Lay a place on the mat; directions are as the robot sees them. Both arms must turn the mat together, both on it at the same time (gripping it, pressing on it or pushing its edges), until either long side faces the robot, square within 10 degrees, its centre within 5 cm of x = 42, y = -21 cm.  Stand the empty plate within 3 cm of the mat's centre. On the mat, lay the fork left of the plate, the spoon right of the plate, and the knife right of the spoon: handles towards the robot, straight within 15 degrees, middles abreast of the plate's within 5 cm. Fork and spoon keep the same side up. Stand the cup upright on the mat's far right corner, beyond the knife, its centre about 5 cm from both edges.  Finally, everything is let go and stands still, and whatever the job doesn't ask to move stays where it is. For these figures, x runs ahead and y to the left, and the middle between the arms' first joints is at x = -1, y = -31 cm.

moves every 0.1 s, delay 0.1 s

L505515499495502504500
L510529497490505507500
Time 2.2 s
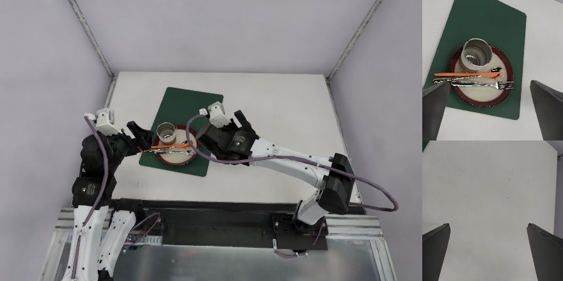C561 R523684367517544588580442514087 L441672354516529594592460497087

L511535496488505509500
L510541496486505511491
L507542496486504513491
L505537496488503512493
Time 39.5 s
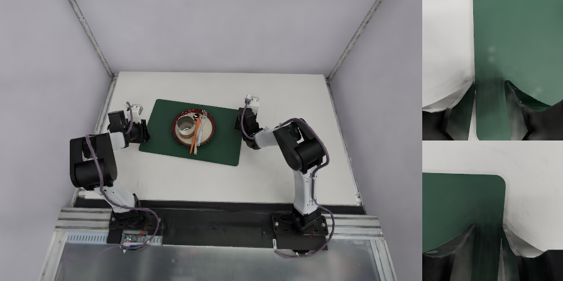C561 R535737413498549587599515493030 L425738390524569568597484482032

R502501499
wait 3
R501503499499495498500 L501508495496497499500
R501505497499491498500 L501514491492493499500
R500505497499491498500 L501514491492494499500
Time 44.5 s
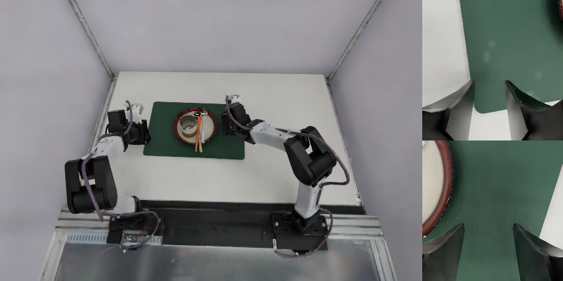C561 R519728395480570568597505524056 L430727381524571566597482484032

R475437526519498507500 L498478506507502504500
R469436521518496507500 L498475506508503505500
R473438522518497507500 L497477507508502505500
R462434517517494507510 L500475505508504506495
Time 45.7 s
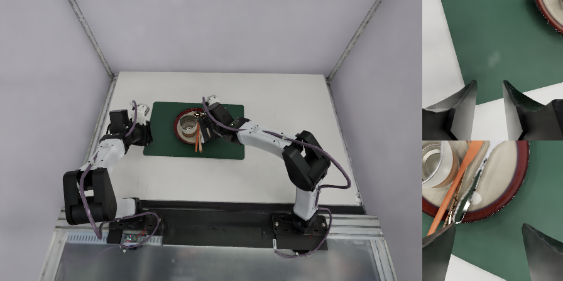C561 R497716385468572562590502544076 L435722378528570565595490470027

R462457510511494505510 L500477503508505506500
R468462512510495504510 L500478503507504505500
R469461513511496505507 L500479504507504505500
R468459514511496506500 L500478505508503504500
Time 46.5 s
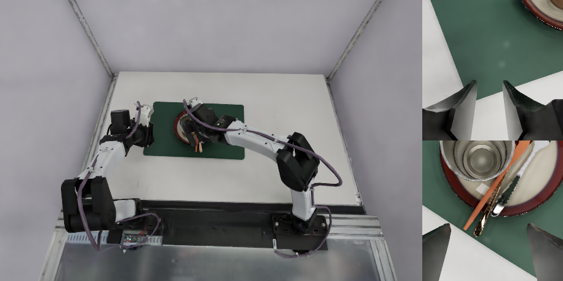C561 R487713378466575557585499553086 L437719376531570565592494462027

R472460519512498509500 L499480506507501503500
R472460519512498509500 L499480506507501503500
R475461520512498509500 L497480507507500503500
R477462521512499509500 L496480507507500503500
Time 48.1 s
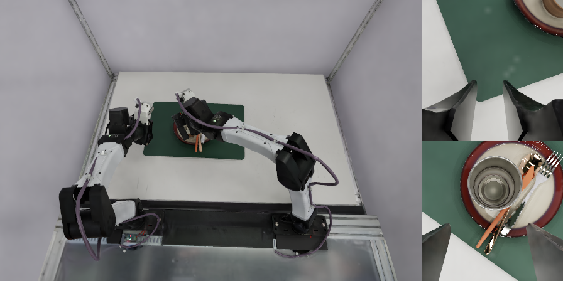C561 R479703383460566564584498555086 L437713377530566569592500461027

R501502499 L500502500
R501503499 L500502500
R501503499
R501503499
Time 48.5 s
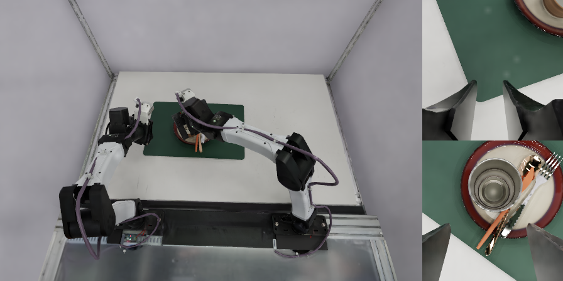C561 R479702383459565564584498555086 L436714377530567568592500461027

R501503499
R501503499
R501502499
R501502499
R501503499
R501502499
R501516504498499499500
R500530510
R499541513497498499500
R497549513497497500500
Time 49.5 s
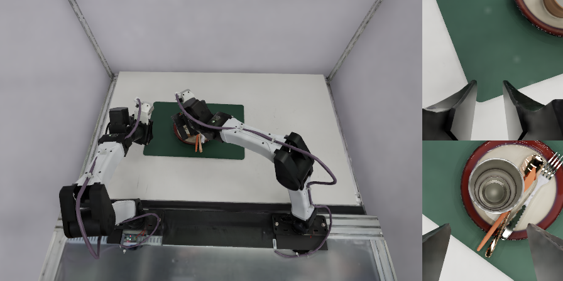C561 R478708384460567563583499555086 L436714377530567568592500461027

R497549513
R492540516
R486531519502498503500
R483522521502498503500
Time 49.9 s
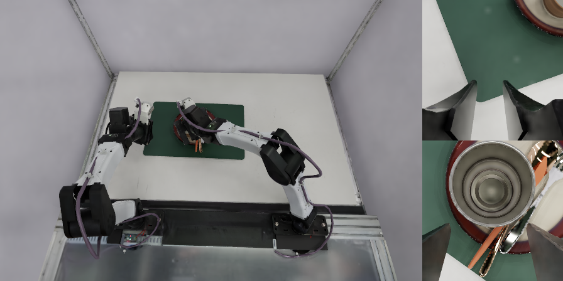C561 R478724387461570560583499555086 L436714377530567568592500461027

R483513524503498503500
R483500525503498504500
R483490525504498505500
R485486521504498505500
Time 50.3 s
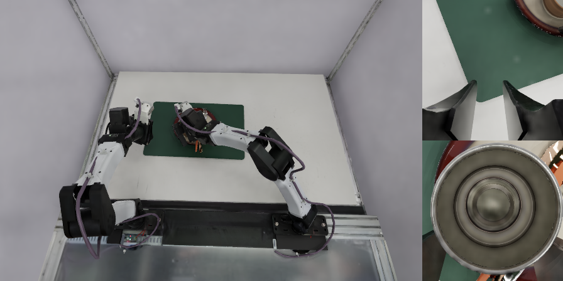C561 R475731391462570560583498555086 L436714377530567568592500461027

R488488517503498504500
R492491512502498503494
R494493510501498502494
R496492508501498502481
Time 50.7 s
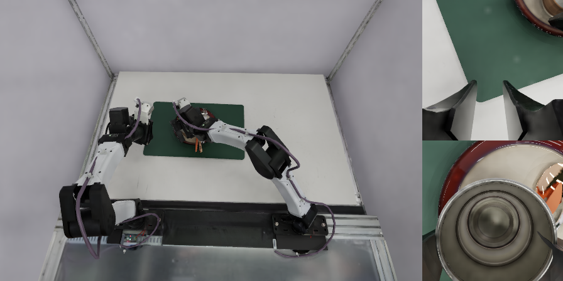C561 R473730395460569561583499555081 L436714377530567568592500461027

R496492506501498502485
R497492504501498501487
R497492504501498501493
R497492504501498501493
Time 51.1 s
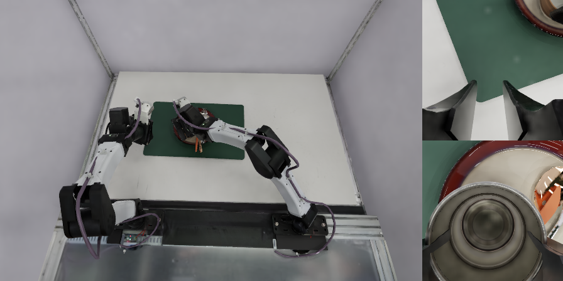C561 R472730395460568561583499555071 L437714377530567568592500461027

R497492504501498501493
R498485504
R499479504
R499465503
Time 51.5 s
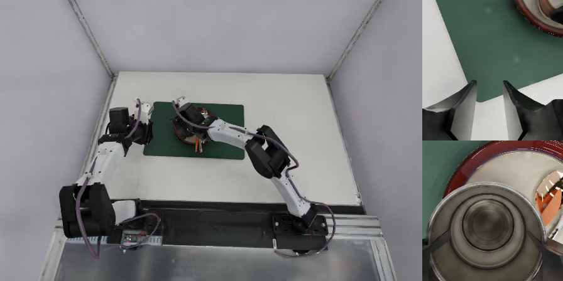C561 R471728396459568560582499557071 L437714377530567568592499461027

R500454502
R500444501
R501438500
R504452498
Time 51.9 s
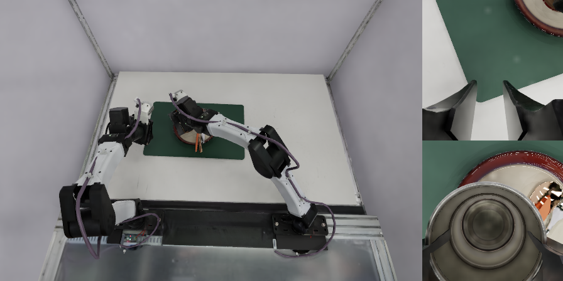C561 R470718397459568560582499557071 L437714377530567568592499461027

R506466497
R507480496
R507482496
R504479498502501502490
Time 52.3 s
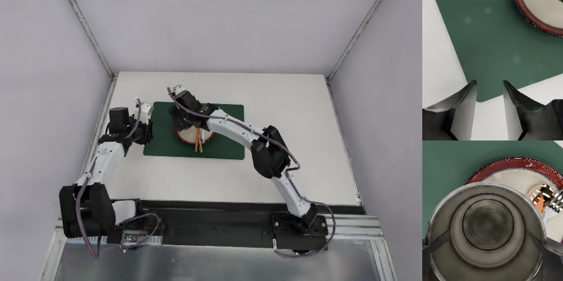C561 R471715396460570559582498557071 L437714377530567568592499461027

R502477500502501503490
R502477500503501504490
R501478501503501504490
R500483501503501503490
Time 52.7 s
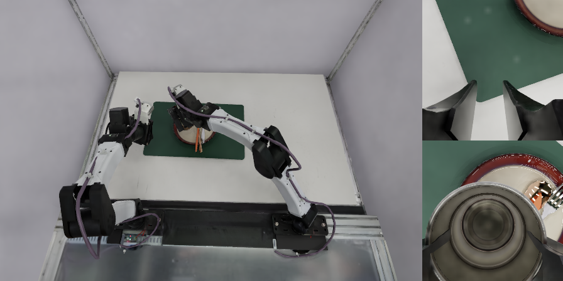C561 R471711396459569560582499557071 L437714377530567568592499461027

R500493501
R499505501
R499511501
R499512501
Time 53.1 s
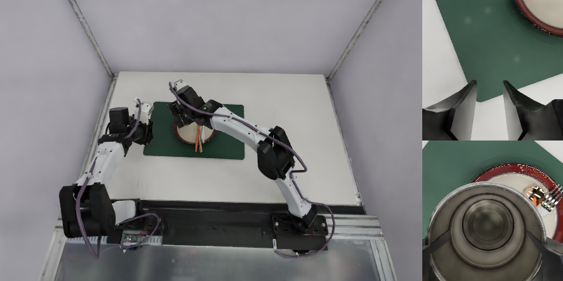C561 R471706396458566562582500557071 L437714377530567568592499461027

R499511501
R499511501
R499511501
R499511500
R499512500
R500511499
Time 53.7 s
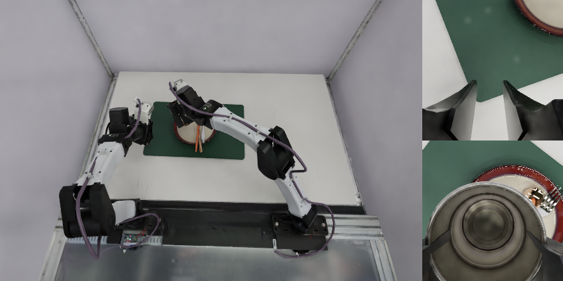C561 R471707397458566562582499557071 L437714377530567568592499461027

R500508499
R500503499
hold
hold
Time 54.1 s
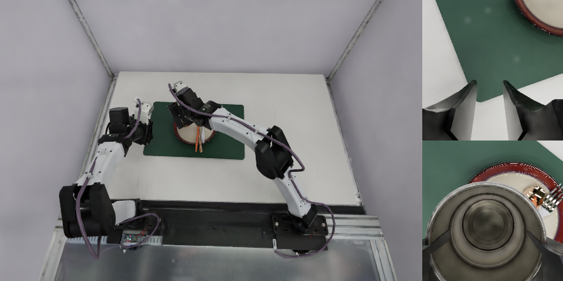C561 R471709397459567562582499557071 L437714377530567568592499461027

R513498506499501500490
R526496513499503500490
R534495518499504500490
R541487523500504501490
R542475524502504504490
R535466520504502505490
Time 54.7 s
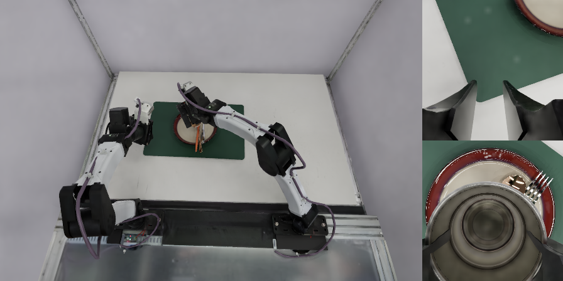C561 R484717403467572561586498550071 L437714377530567568592499461027

R533462519505501505490
R532463520506500505490
R530469518505500505490
R535476518504500504490
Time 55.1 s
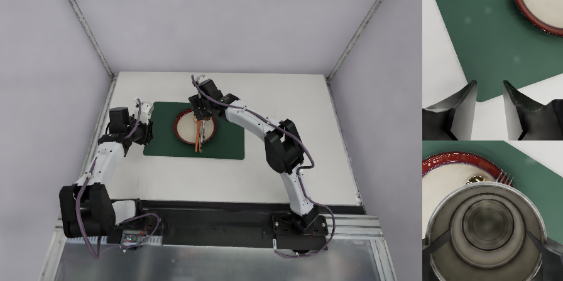C561 R495714409469571563589499546071 L437714377530567568592499461027

R537479520504501503490
R533478518504500503490
R533478519505500503490
R533477520505500504490
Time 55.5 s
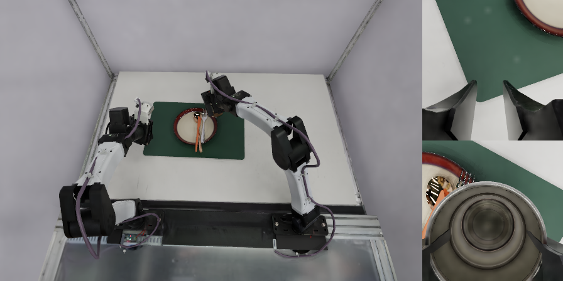C561 R507716416473572564591499541071 L437714377530567568592499461027

R531478518505500504490
R533479519506500504490
R534481520506501503490
R528480517506500503490
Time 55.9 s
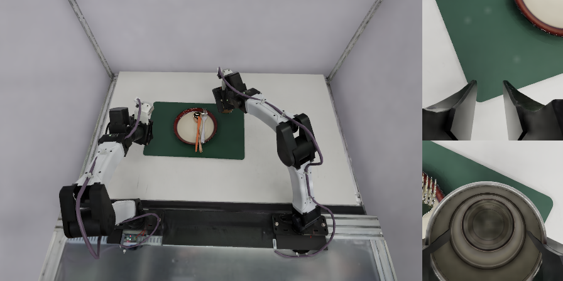C561 R519719421476572565593499536071 L437714377530567568592499461027

R522488515506499503490
R517498513506498503490
R509513507504497502490
R503522504504496502490
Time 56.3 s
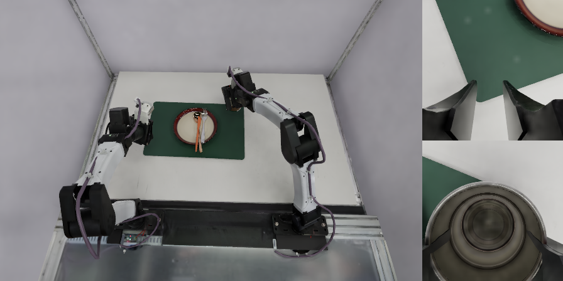C561 R527722425478571567594499533071 L437714377530567568592499461027

R498513504504496502490
R495515504504496502490
R495516504503496502490
R496516503503496502490
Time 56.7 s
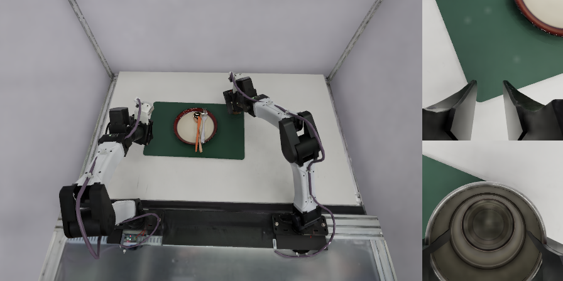C561 R527728425477569569594499533071 L437714377530567568592499461027

R497517502501496501490
R497514501501496501490
R497509502501497501490
R498507502501497501490
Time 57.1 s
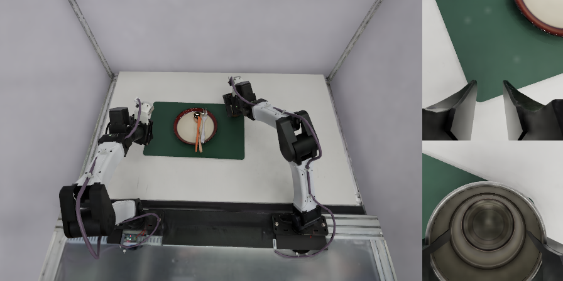C561 R526733425476568569594499534071 L437714377530567568592499461027

R498507502501497501490
R498508501501497501490
R499509499500497500490
R500510498499497500504
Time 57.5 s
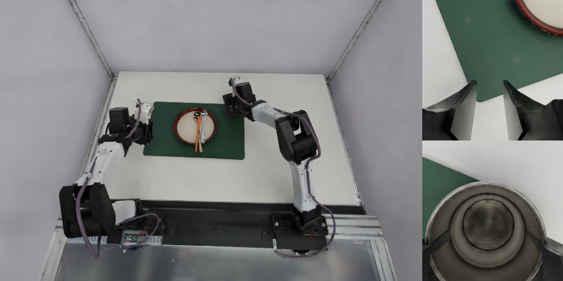C561 R526733426475566571594499534071 L437714377530567568592499461027

R500510497498497499500
R500510496498497499514
R500510496498497499505
R501510496497497499514 L513502507499497500500
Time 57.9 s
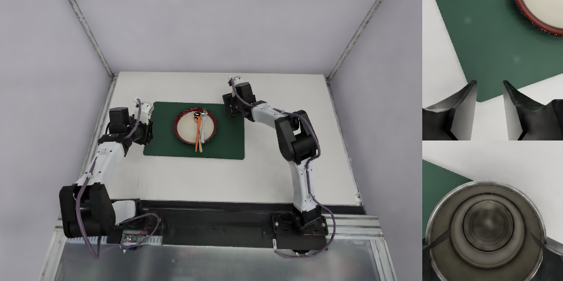C561 R526733427475565571594499534081 L437714377530567568592499461027

R501510495497497499506 L526505513498494500500
R501509495497497499507 L526505514498494500500
R503504492498498499500 L527505520499490500500
R505498490 L524504524499486500500
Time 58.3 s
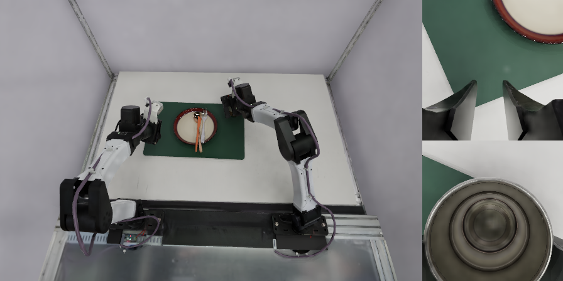C561 R526735426474567570593499536086 L446716378531569565591498458027

R504496491 L518501523500486500500
R507480486 L522502523500487500500
R510467478 L520503522500486500500
R513461472 L520503522501486501500
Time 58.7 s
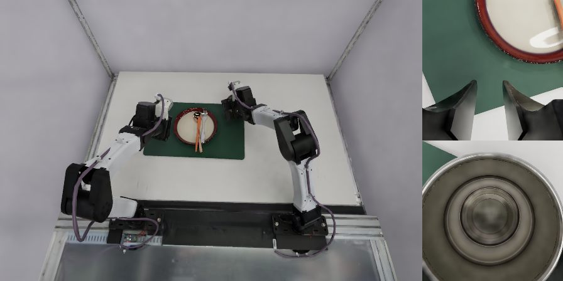C561 R528738421474569568593499537086 L453717383525571566594498466027

R516453472503499502500 L525504522500487500500
R518448475506497504500 L524504522500486500500
R520452474506496504500 L522503522500486500500
R525455476509494506500 L522504521500486501500
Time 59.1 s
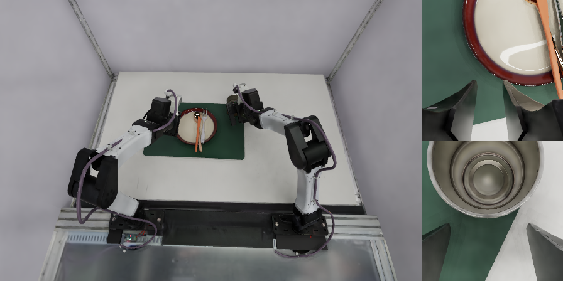C561 R533729411472569567592500538086 L463718389521572566596498472027

R527457479511491507500 L521505518500487501500
R528458479513489509500 L521506518499487501500
R519461488512490508500 L514507512499488501500
R517458489514489508500 L513508511498488502500
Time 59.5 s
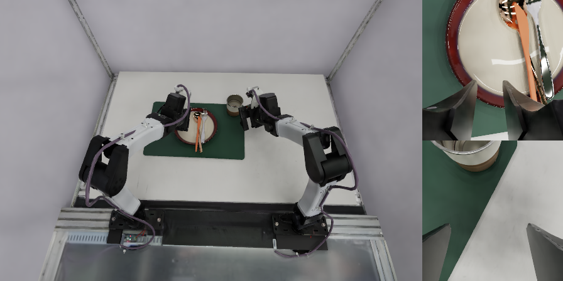C561 R544723403465564569590503543086 L472718394517572567598498478027

R515458487515487509500 L513509510497488502500
R522459480515486509500 L518509513497488502500
R518462485513488508500 L514509511498490502500
R516460486514487508500 L513511509497489503500
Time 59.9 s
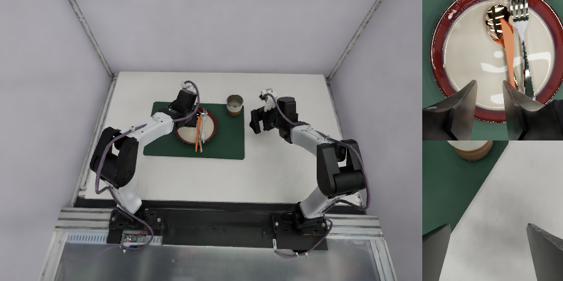C561 R553717398456555571587505550086 L479719398513573567599497484027

R515461483514485508500 L514511509497489503500
R521464476513484508500 L518510512497488503500
R517467480512487507500 L514510508498490503500
R515466479512485507500 L504510502498492503500
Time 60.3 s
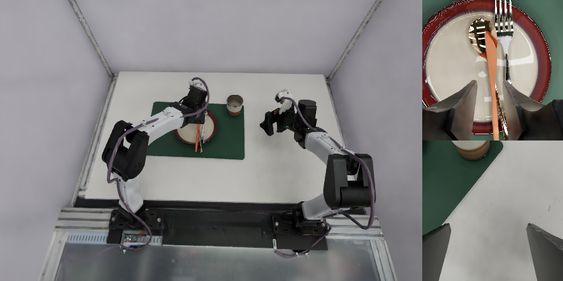C561 R562709394447544572582505557086 L486720402509574566599497489027

R514469475511484508500 L495509499498493504500
R519470471511483508500 L492506499499494504500
R516474473509486507500 L493505500500494503500
R508476474508485506500 L494506500500495503500
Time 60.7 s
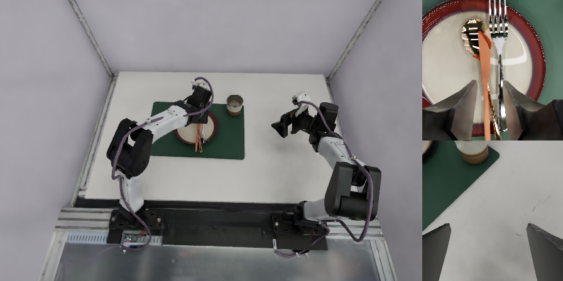C561 R571702389439534572577503564086 L486721402508575566600497491027

R503480475506485506500 L494506500500495503500
R504482476505487506500 L495506500500496503500
R504482479504489505500 L497505499499497502500
R501480482504490505500 L499503499
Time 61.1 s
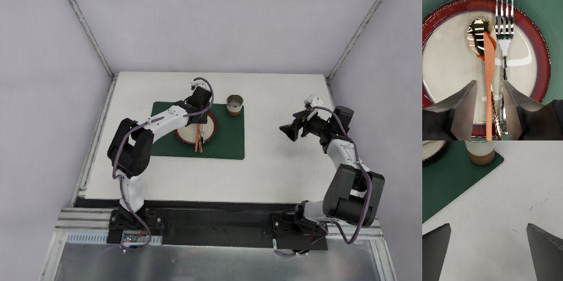C561 R575699384432528568571503571086 L485722402503575566600500495027

R499480485504491504500
R500478488505492504500 L501498501
R501477490505493503500 L501498501
R501476491505493503500 L501498501
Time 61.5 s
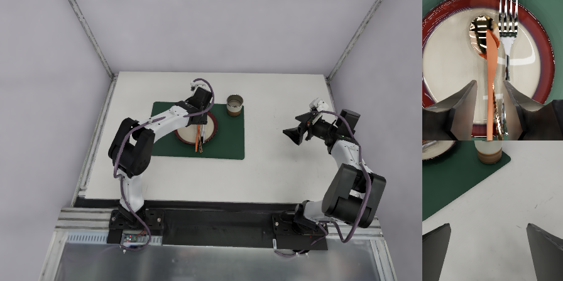C561 R576699381428525565567503574086 L485722402502576565600500496027

R501477492505494503500
R499479493504494503500
R497482494503495503500
R496483495502496502500
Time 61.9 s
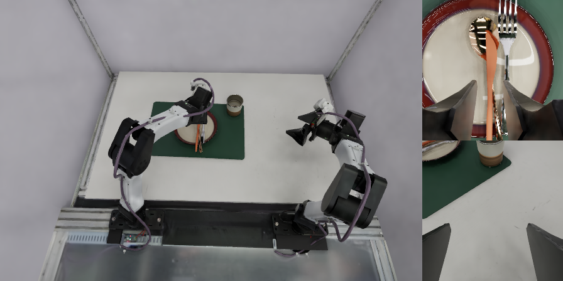C561 R578697380426522563565502576086 L485722402502576566600500496027

R496484497502496502500
R497484497501497502500
R497484498502497502500
R497486498501498502500
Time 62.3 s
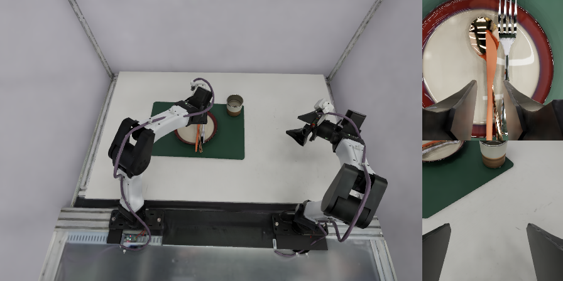C561 R577695380425521562564501577086 L485722402502576566600500496027

R497492497
R498495497
R499496499
R500498500
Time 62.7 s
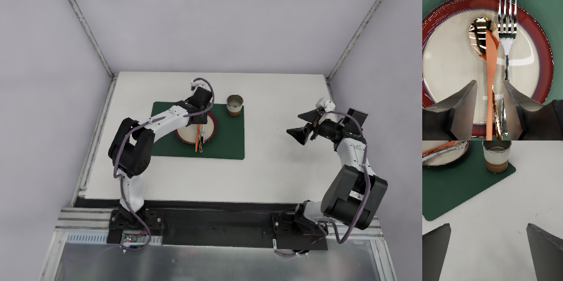C561 R577693379423520561563502578086 L485722402502576566600500496027

hold
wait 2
L500508501
L500516502
L500525503
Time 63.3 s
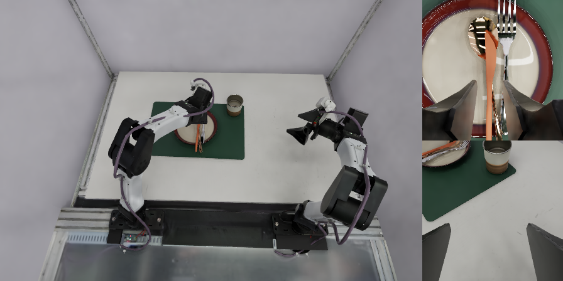C561 R577693379423520561563502578086 L485722402503575566600500496027

L499534503
L497537500
L497534499
L498526499
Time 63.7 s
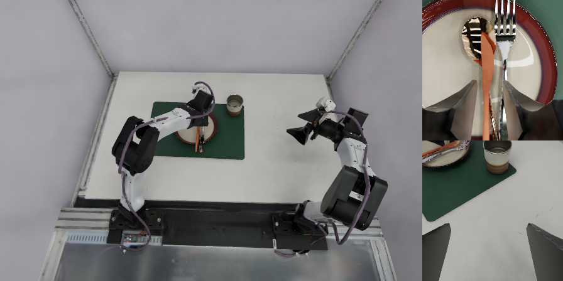C561 R577693379423520561563502578086 L486730402503576565600500496027

L498520500
L498517499
L497517498
L496516497
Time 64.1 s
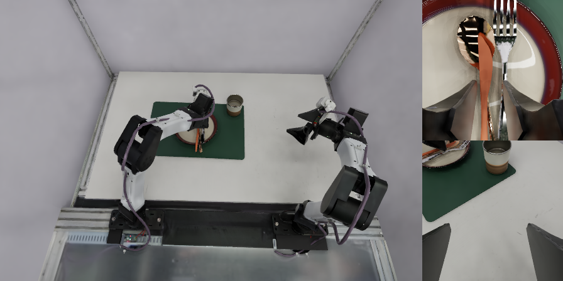C561 R577692379424520561563502578086 L486732403504575566600499496027

L495516497
L495514496499499502492
L495513496499499502492
L495513496499499502494
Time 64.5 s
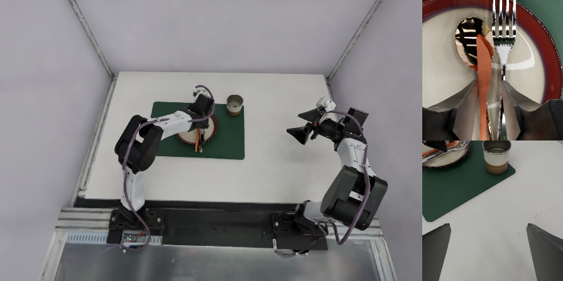C561 R577692379424520561563501578086 L487733403504575567600499496020

L494513496
L494513496
L494512494497499502500
L494512493496500502487
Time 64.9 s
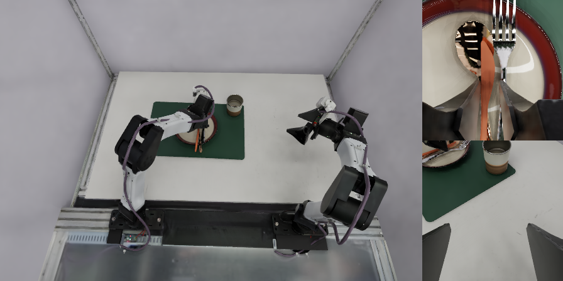C561 R577692379424520561563501578086 L487733404504573569600498497019

L495512492496500502487
L496511492496500502491
L497509492496501502495
L497509492496501502495
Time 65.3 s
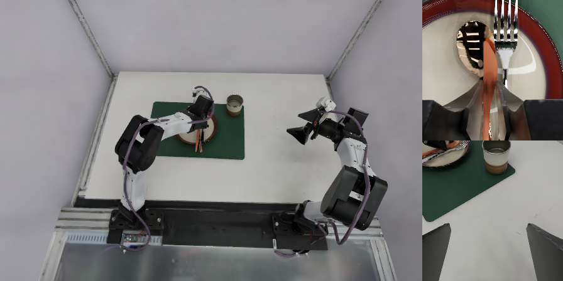C561 R577692379424520561563501578086 L486734404504572569600498497012

L496509492496501502495
L497503492496501502490
L496498492496500502490
L496486492495500502490
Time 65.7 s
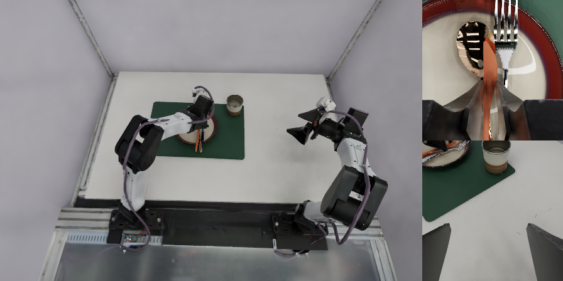C561 R577692379424520562563501578086 L486734404504572569600498497012

L496475493496500502490
L496465494496500502490
L498456496
L500456500
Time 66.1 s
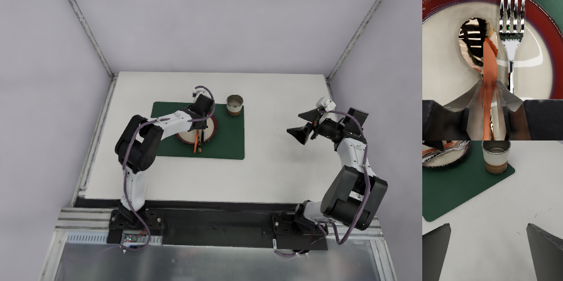C561 R577692379424520562563501578086 L484734401499578562600504497012

L505455507505500496490
L507456511508500494490
L509456513509500493490
L510455514510500493490
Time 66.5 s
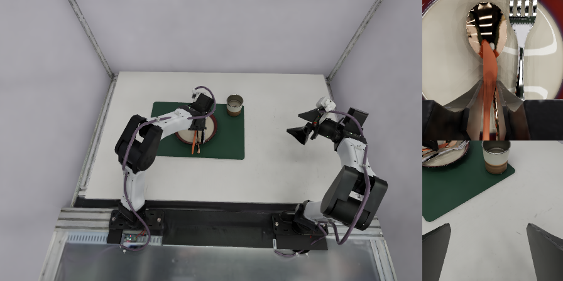C561 R577692379424520562563501578086 L482734399497581559600507497012

L510455514510501493490
L510457514510500493490
L507466512509500494490
L505481507505500496490
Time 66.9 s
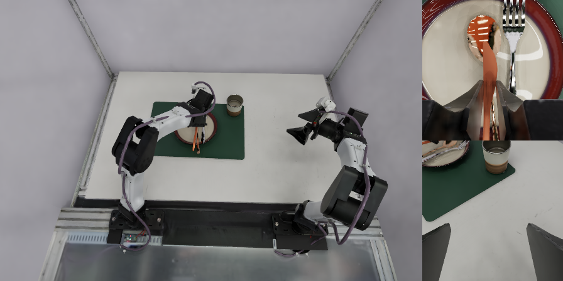C561 R577693379424520561563502578086 L485723402501576565600501497012

L501498503
L501506501
L501507501
L501507501
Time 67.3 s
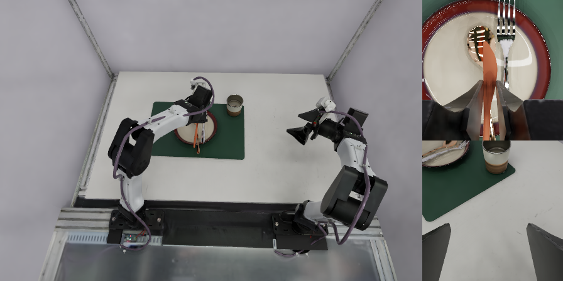C561 R577693379424520561563502578086 L485721402503575566600500496012

L501507501
L500507500
L500507500
L499508499
L499508499
